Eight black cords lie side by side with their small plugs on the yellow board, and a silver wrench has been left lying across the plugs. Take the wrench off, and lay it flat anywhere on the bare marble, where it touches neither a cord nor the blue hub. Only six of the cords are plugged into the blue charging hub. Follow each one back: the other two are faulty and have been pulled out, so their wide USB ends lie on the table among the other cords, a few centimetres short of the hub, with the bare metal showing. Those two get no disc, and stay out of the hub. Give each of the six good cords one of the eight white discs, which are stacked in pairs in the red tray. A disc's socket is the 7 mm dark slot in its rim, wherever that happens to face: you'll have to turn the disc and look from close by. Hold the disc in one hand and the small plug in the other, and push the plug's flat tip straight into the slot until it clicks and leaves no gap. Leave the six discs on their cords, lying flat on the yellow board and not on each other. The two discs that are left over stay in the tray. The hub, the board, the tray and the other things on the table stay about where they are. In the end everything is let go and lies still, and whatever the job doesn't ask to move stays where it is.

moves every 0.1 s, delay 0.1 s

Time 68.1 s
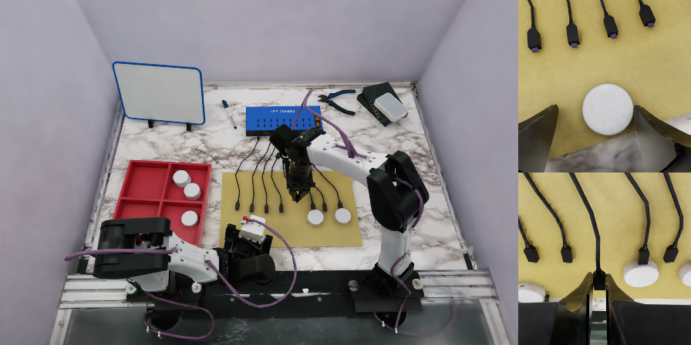C561 R530725353501599510600498505012 L497735328523544587596505472076

L508493501502502497500
L507494501502501498500
L506494500
L505494500
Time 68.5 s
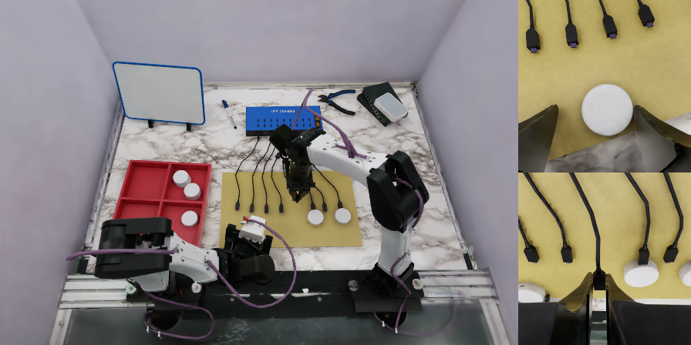C561 R530725353501599510600498505012 L497734328524543587596504472076

L505495500
L504495501
L504496501
L504497500
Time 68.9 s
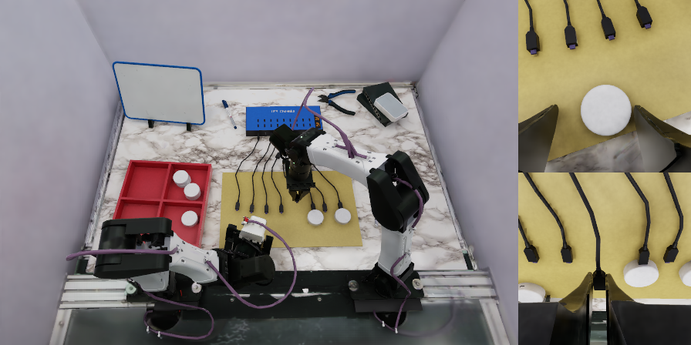C561 R530725353501599510600498505012 L497734328524542587596504471076

L504497500
L503497500
L503498500
hold
